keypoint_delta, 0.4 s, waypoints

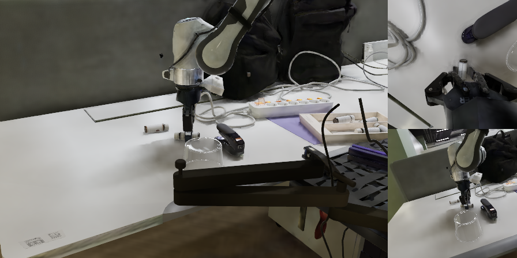R -14 457 1045, 1 100 -1, -6 -1 -100, 45. Camera 471, 0 38 92, 100 0 0

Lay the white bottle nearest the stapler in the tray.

R501500500498500496498500504
